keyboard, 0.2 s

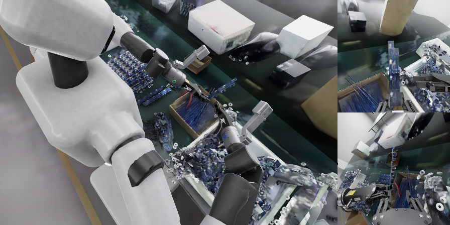R 204 580 368, -1 39 92, 68 67 -28, 36. L 158 607 432, 77 61 -18, 7 -37 -93, 26. Camera 807, 0 86 51, 100 0 0

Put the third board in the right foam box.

R> a3 w24 i1 q1 j4 L> x26
